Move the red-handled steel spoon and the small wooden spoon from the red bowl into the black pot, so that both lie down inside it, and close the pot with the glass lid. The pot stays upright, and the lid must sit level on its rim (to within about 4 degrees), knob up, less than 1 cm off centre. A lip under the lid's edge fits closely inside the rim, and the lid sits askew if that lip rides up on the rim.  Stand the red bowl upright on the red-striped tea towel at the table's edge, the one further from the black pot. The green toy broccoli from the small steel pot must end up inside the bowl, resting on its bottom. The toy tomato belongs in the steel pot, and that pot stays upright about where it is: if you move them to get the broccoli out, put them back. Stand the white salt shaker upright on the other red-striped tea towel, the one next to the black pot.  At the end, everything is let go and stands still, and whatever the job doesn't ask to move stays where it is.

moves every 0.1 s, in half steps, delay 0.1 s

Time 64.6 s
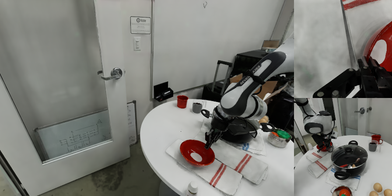C527 R577639385469593481419464453003e650488355

hold
R502496498
R501496496
R501496496
R501498496
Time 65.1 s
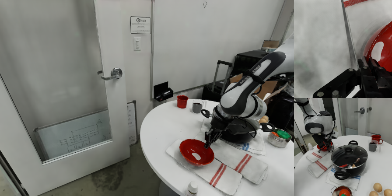C527 R577639386468593481420463453003e651489355

R504498497
R504498497
R504498497
R504498497
R504498497
R504498497
R504498497
R504498497
R502498498
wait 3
R502496500500500500527
R502496500500500500527
R502498500500500500525
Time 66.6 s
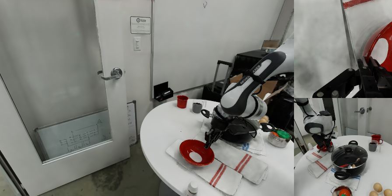C527 R577639385468593481420463453009e651489355

R502500500500500500516
R502502500500500500507
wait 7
R509474507
R518446514
R503414481507490495538
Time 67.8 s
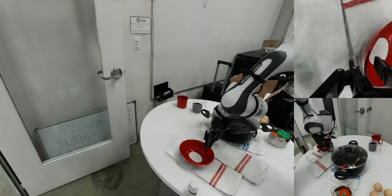C527 R578638385468593481420463453030e650486354

R486390445513478490538
R453404392520466483535
R427426355525458478526
R410450335527456474517
R404464334529456474508
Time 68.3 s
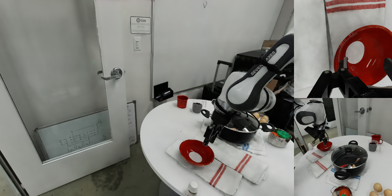C527 R571624373476596485428472437064e644474343

R405474344527458474500
R409480355523462475500
R423496380519462475500
R428512403518462473500
R450532442513474480500
